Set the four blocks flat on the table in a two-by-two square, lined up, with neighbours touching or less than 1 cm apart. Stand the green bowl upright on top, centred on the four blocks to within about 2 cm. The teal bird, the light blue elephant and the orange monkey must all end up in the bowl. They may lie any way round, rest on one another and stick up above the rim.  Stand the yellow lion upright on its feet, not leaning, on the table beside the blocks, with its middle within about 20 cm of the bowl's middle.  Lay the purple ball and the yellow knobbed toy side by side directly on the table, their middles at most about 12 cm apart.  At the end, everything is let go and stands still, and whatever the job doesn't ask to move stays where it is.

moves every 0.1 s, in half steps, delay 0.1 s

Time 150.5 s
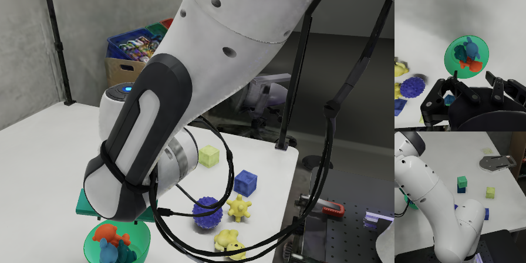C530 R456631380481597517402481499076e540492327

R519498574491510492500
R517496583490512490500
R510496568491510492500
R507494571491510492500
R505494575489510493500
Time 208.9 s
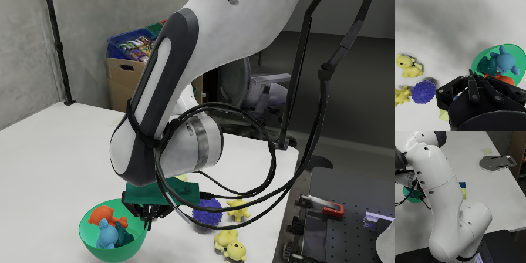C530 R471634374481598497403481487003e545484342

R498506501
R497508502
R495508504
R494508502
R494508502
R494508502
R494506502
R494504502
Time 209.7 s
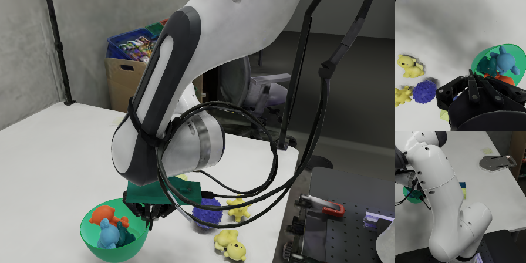C530 R472634374482598497403482487003e545483342

R491502502
R491500502
R494500502
hold
hold
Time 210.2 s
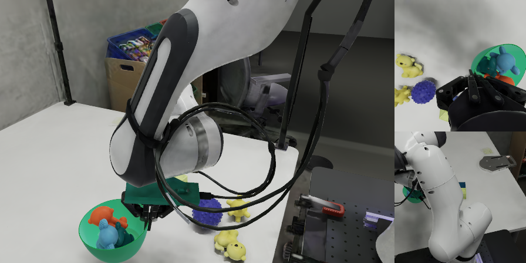C530 R471635374482598497403481487003e545484342

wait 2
R506494518
R511490537
R519484564
R525480584
R530476591
R532476589497494500497
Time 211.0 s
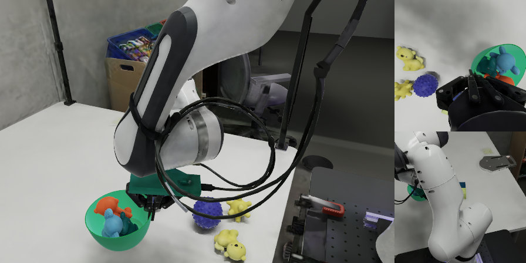C530 R474634388482598500402482489003e545484346

R531474585496494501497
R528472582494494502497
R521476557494494502497
R523480558493494501497
R524482563493492501497
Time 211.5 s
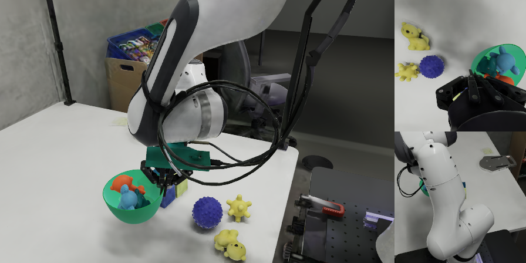C530 R478632403482598501402482489003e546483353

R525484574494492502497
R520486558494494502497
R522488564496494501497
R522492567496494501497
R523494578496494501497
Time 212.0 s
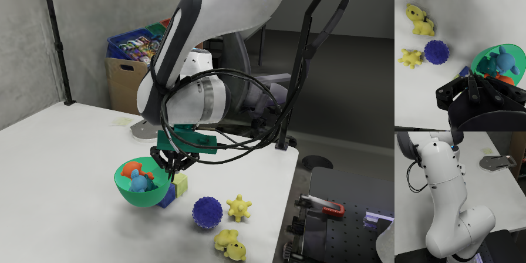C530 R483630416482598500402482489003e547483358

R518498562496494501497
R520500568496494501497
R520502571497492500497
R521502575497492500497
R518502565497494500497
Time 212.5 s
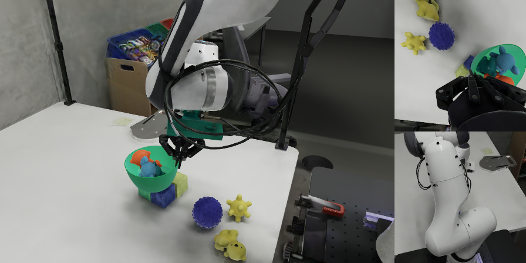C530 R487629430482598500402482489003e547485364

R514506557496494501497
R510510545496494501497
R510514538496494501497
R507514532496494501497
R505512526496494501497
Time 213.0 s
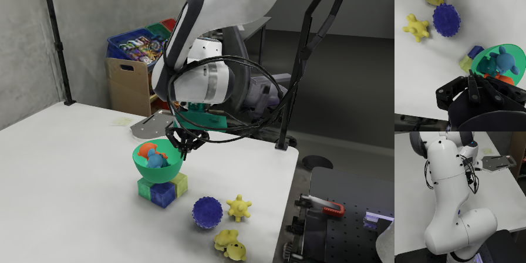C530 R489631438482598500402482489003e546487368

R502512516496494501497
R499516508496494501497
R497518502496494501497
R497520500496494501497
R496520498495494504497
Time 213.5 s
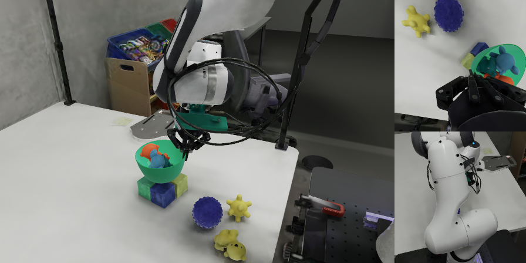C530 R490634441483599500402484488003e545489370

R496514498495494504497
R494508499495496504497
R494502499496496505497
R496502498496496505497
R496504498496496505497
R496504498495498504497
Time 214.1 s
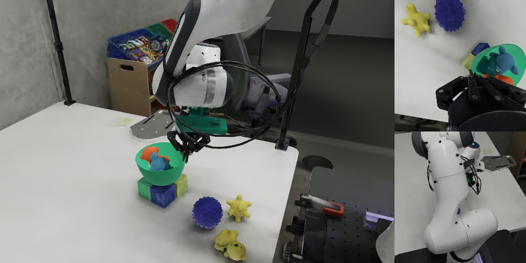C530 R490635441483599500402483487003e544490371

R496502498495498504497
R496502498
R496502498
R498500497
hold
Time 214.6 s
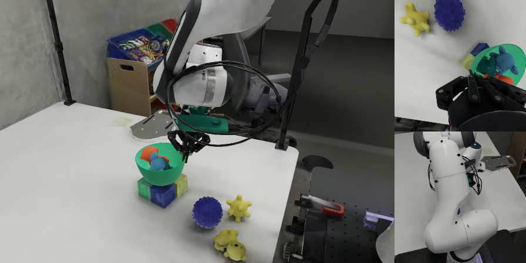C530 R489635441482598498403482487003e544491372

hold
hold
hold
hold
R502500499500500500525
R502500499500500500525
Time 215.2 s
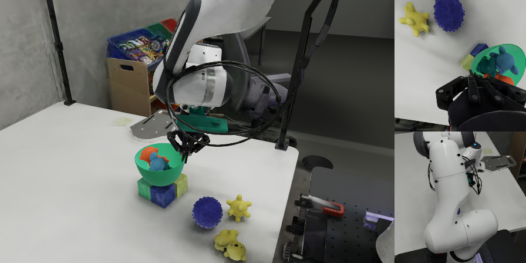C530 R489635440482598498403482486005e544491372

R502500499500500500523
R502500499500500500514
hold
hold
hold
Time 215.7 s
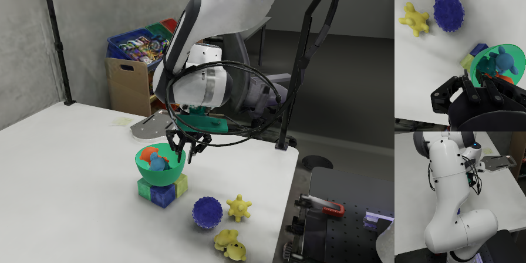C530 R489635440481598498403481487028e545489371

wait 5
R506480501
R508462501
R524442476500500497540
R543426451501498494540
R555438421499498493540
R562456401498498491538
R564472394500498490528
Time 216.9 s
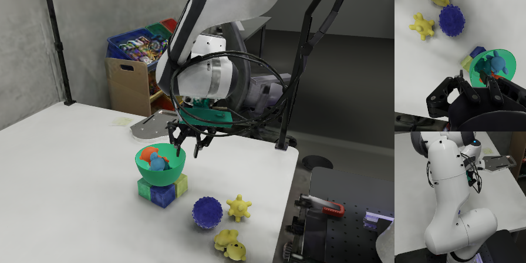C530 R493628434482598497403482485059e549484367

R555482424503500490519
R553486431505500491509
R553488431505500491500
R557488423505500491500
R547486440507502492500
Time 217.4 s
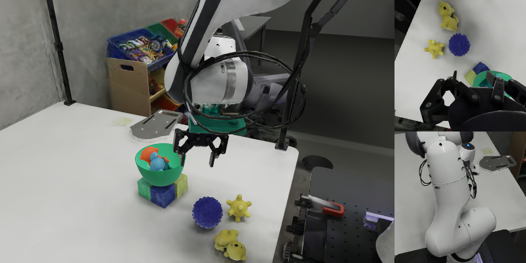C530 R500627419487599494403486482078e554477360

R548486438505502494500
R550486433505500494500
R555488424507500492500
R544486443506500495500
R543496438506500495500
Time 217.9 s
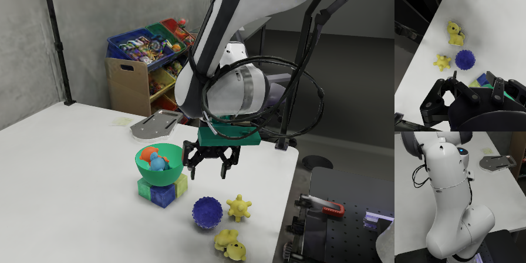C530 R507628405491599494402490481078e558473356

R544504436505500494500
R549512429507500492500
R535508445506500495500
R533520444506500495500
R533530444505500496500
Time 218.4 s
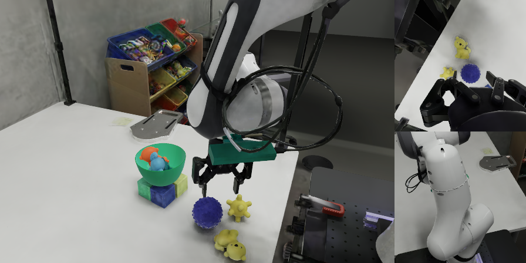C530 R514631394496600494403495478078e559472352

R536542439505502496500
R531534458508500497500
R531540468506498495500
R527540476506498495500
R525540480506498495500
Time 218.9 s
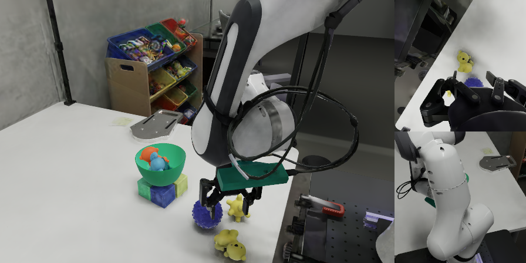C530 R519637382498600494402497479078e556474350

R523538484508498497500
R520534487508498497500
R515524496506498498500
R508522504506500498500
R503520510507500499500
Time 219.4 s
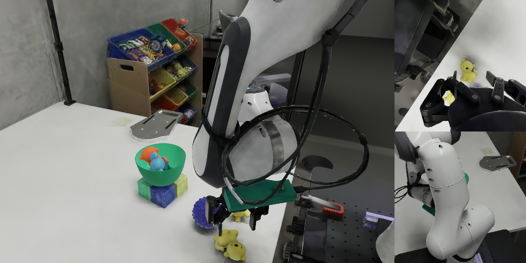C530 R523643377501600494403500477078e552477350

R500520513506500501500
R497522512506500501500
R497524512
R495526514506500501500
R497520515507500499500
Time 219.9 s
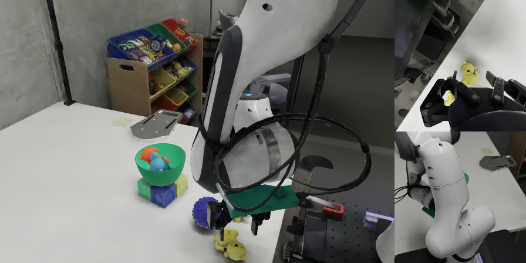C530 R523646376501600494403499478078e550479351

R497514515507500499500
R495510516507500499500
R495506514506500501500
R497504515506500501500
R497504515506500501500
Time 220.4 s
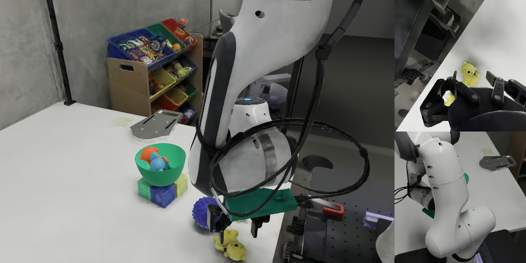C530 R523647376501600494403500478078e548481352

R497504512
R499504508
R498502504
hold
hold
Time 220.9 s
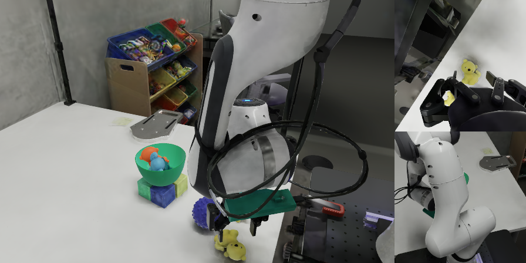C530 R523648378501600496403500478078e547482353

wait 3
R502518499
R500540497
R502560499
R501574502
R498574504
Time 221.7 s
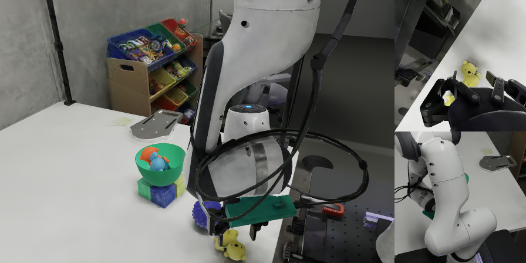C530 R523653377500600496403499477078e544486357

R496570505
R494548505
R494530505
R492514503
R494504502
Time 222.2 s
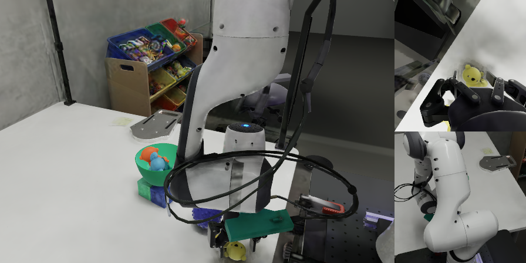C530 R524662377501600496402500478078e539495365

R494500502
R497498502
R497500502501500502460
R500500503500500500460
R500500503500500500460
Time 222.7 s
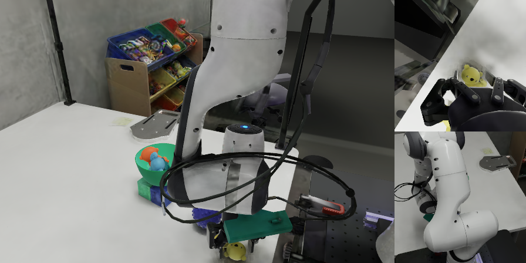C530 R523661377501600496403500478061e538495365

R500502503500500500460
R500502500500500500460
R500502500500500500460
R500502500500500500460
R500502500500500500460
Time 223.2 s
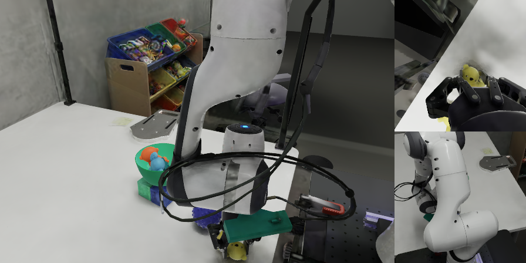C530 R523661377501600496403500478052e538495365

hold
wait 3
R500490500
R500478500
R500456500
R500436500
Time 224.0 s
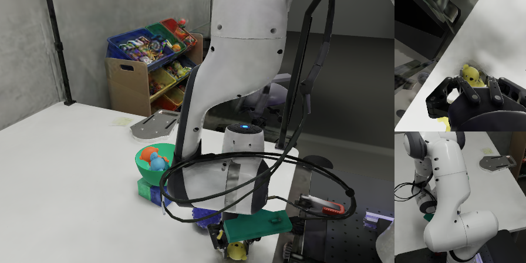C530 R523661378501600497403500477052e539494364

R504426495
R511422481
R515434473
R518452474494502499490
R519466475493502498490
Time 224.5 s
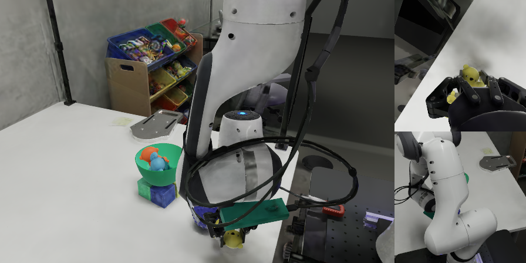C530 R521653380500600499403500476052e542488358

R520476480493502498490
R518480481493502498490
R515480481493502498490
R512480483
R507482487
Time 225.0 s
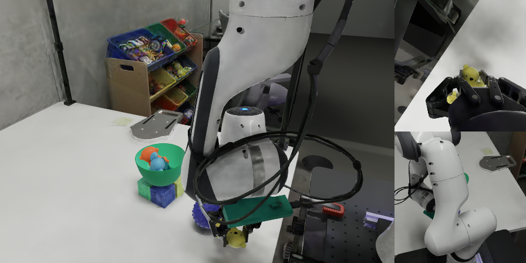C530 R523652379501600497403500476052e544485356

R504488492
R500494497
hold
R498506504
R498506504
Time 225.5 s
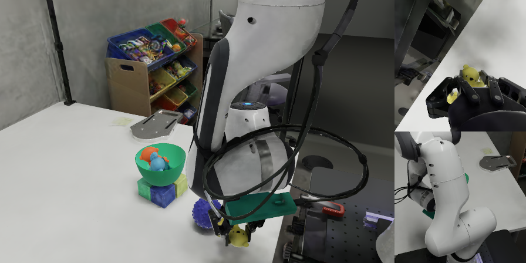C530 R523649377501600496403500477052e546483354

R497506502
R497506502
R497506502
R498506501
R498506501
R498506501
R497506502
R497506502
R497504502
R497502502
hold
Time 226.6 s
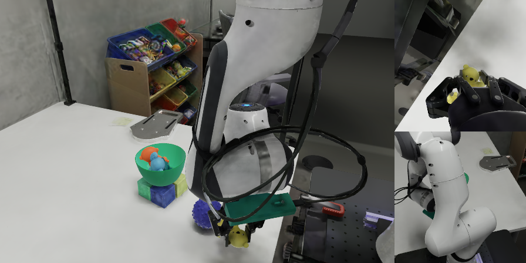C530 R523650377501600496403500477052e546483354

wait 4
R498480501501502502490
R498460501
R476442501501518502490
R455428494500532500490
R438422482498542501490
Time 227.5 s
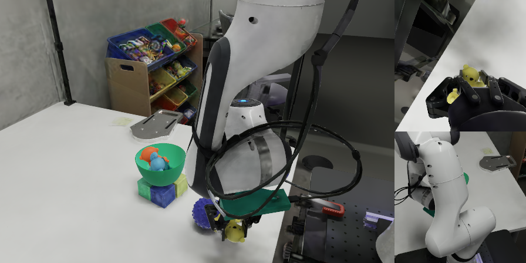C530 R519647381501600497401500484052e548481351

R432424477497548500490
R426438477496552501490
R421454483496554501490
R413472489497554500490
R409488494496554498490
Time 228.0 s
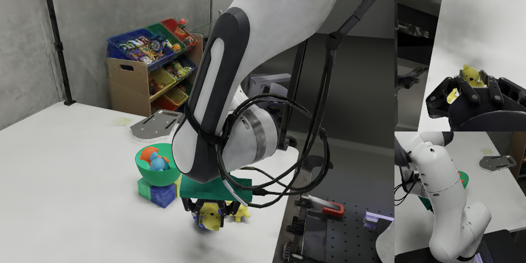C530 R504636379498600497401498517052e552478342

R411510496498554497490
R413530499499554496490
R419552500501554494490
R423566499501554494490
R426580497500554497490
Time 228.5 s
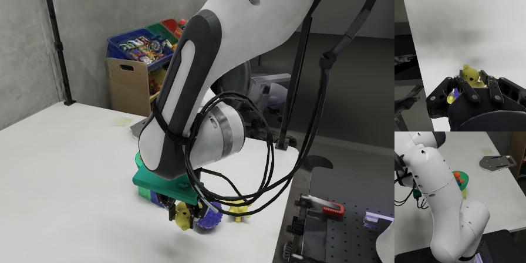C530 R488638380497600497413499549052e546484338

R431584496499552498490
R445568492499538498490
R457564490498530497490
R464556490497524500490
R467550487496520501490
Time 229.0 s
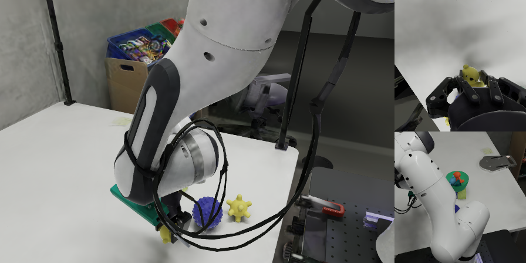C530 R480650381498600500427499568052e536496335

R475538487496514501490
R480534488496510501490
R486530488494508502490
R489528486494506502490
R490520487494504502490
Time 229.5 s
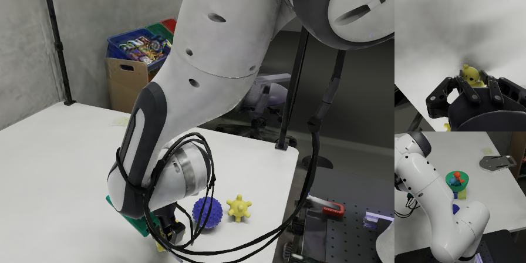C530 R478656381498600499430499572052e532502334

R489520489
R489520489
R490522487
R491522489
R490516490
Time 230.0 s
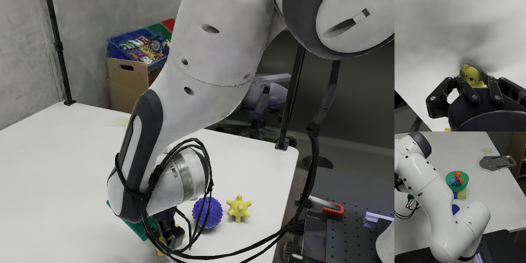C530 R478659380498600498431500573052e531504335

R491510492
R488504491
R490502490
R490502490
R491502492
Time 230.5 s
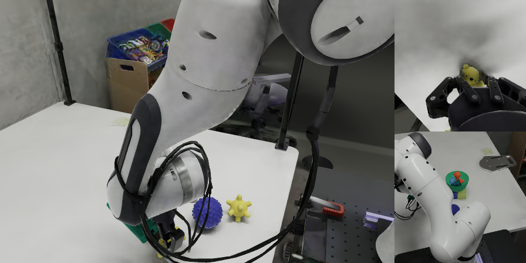C530 R478660380498600498432500573052e530505335

R492502493
R495500496
hold
hold
hold
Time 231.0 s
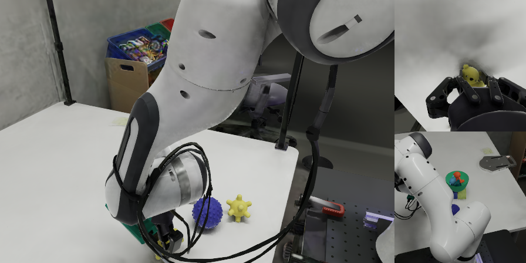C530 R477661379497600497431500573052e530505336

hold
R500500500502502499525
R503500500500502500525
R503500500500502500525
R503500500500500500518
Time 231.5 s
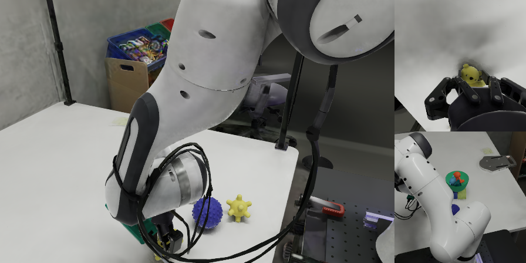C530 R477661379497600497431500573067e530505336

R502500499502500499509
hold
hold
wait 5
R504484502
R504466505
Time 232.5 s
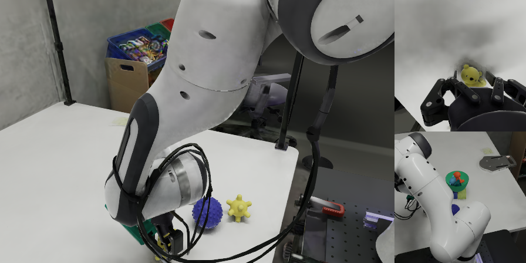C530 R476661379497600497431500573076e531505334

R502444503507500492500
R502424496512500486500
R501428482517498476500
R502440470522498470500
R504458469527500466500
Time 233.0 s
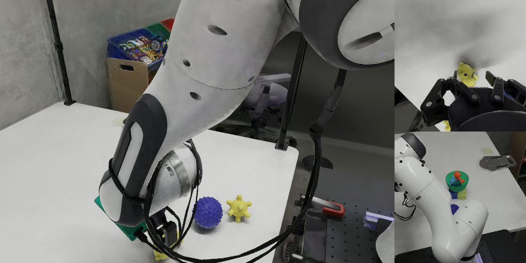C530 R474651378506599509430498571076e534504324

R501472479530500464500
R495484491533500461500
R490490500535498460500
R490496510526500472500
R489496511526500472500
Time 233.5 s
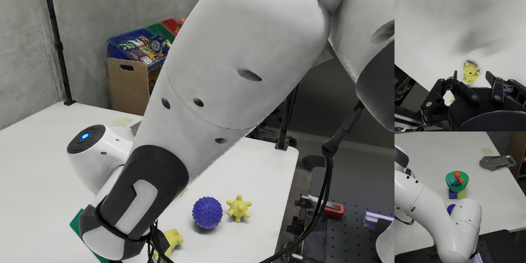C530 R473647373525593527428499570076e536510310

R493494511526500472500
R494492512522500476500
R496498511515500483500
R502504516510502487500
R509506518506502488500
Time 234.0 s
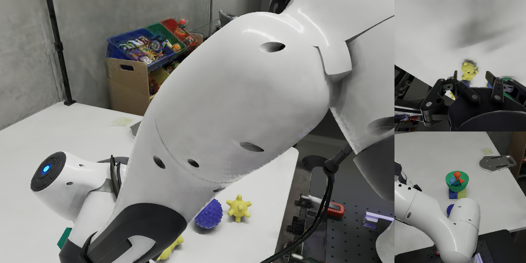C530 R472648373532588536427498569076e535518306

R512506519506502488500
R508502514503502490500
R506496511501502492500
R503492508501502492500
R503490508499504493500
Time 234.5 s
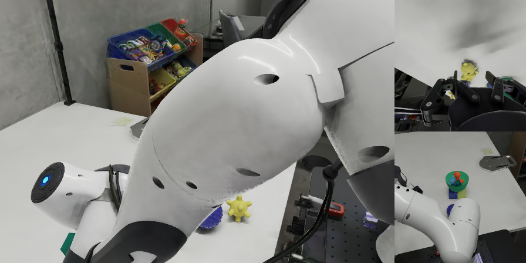C530 R473650374533586538427498568076e535521305

R505490506499504493500
R505490506499504493500
R502492506
R501496504
hold
